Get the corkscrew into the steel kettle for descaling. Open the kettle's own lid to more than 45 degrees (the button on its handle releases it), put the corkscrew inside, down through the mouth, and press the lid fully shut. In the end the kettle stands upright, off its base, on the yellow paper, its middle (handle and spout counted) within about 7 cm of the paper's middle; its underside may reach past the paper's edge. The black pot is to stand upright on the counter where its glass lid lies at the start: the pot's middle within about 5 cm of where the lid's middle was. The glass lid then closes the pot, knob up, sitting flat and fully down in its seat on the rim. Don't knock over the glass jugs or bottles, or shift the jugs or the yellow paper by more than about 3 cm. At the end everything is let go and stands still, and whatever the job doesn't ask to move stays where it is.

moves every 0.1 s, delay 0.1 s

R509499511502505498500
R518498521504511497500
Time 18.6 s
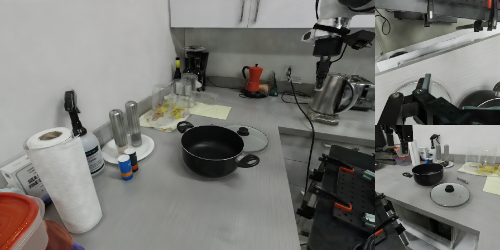C528 R612551400495597475443476421087e676446320

R528497532506516495500
R534496540508519493500
R530495538507518494500
R530495539507518493500
R531496541507519493500
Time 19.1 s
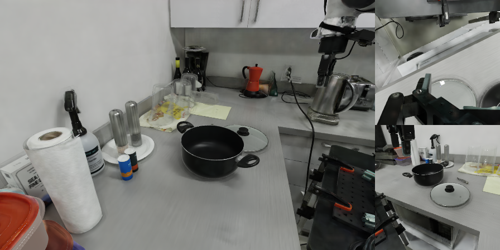C528 R621550409496598482429484431087e674446318

R528497538506517493500
R530498540506518493500
R532498542506519492500
R530498539506518493500
R531497541506518492500
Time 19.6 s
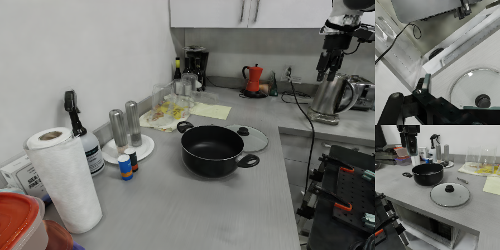C528 R631549420499600490416494447087e671445319

R533497542506519492500
R530497539506517493500
R532497540506518493500
R534497542507519493500
R531498539506518493500
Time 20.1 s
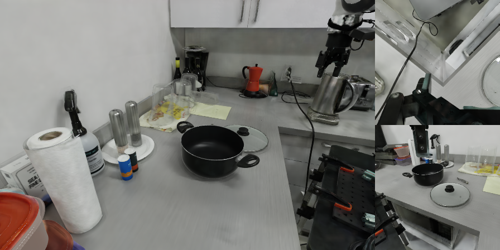C528 R641547432504600497406503466087e667443323

R533498540507518493494
R535498541507519493494
R532498538506517494500
R535497539507518494495
R536497541508519494495
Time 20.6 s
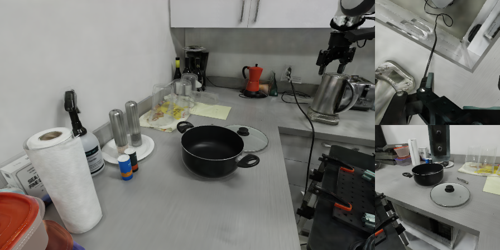C528 R652546444510599504401510487081e664442328

R534497537507518494500
R536497538507518495493
R537497539508519495493
R535497537508517495495
R537497538508518495492
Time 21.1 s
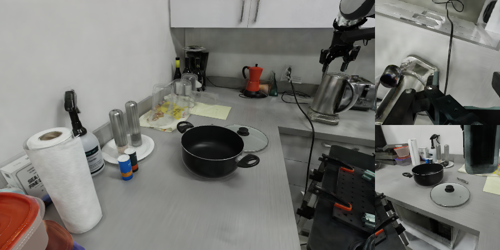C528 R663545455515598510401514509069e661442335

R538497539509519495492
R535497536508517496493
R538497537508518496490
R539497538509518496489
R537497535509517496490
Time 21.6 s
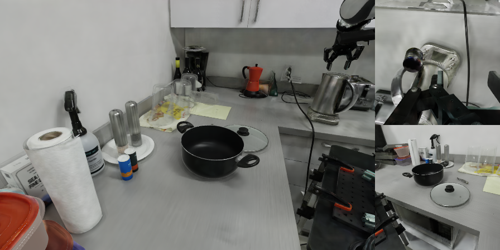C528 R674544464520597516405515529060e659442341

R539497536509517496488
R540497537510518496488
R537497534509517496488
R539497535509517496483
R541497536510518496486
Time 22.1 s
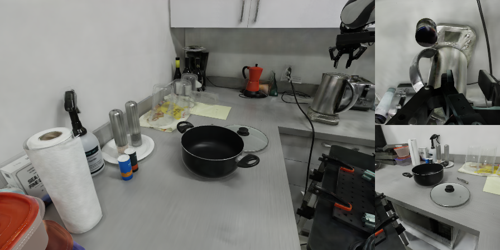C528 R687543475527594522415512551037e658443349

R538497534510516497489
R539497533510516497485
R537497532509515497486
R534497530508514497489
R529497526507512497500
